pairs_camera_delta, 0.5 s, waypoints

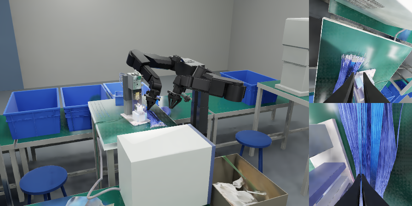R -42 39 1897, -30 93 21, 89 20 40, 2. L 102 23 1653, -35 92 19, -70 -12 -71, 15. Camera 739, 0 -94 -34

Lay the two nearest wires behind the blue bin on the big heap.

R: position x=+5 y=+6 z=+2 rotation rx=+0.3 ry=+0.0 rz=-0.5 grip=-2 | L: position x=+0 y=+0 z=+0 grip=+1
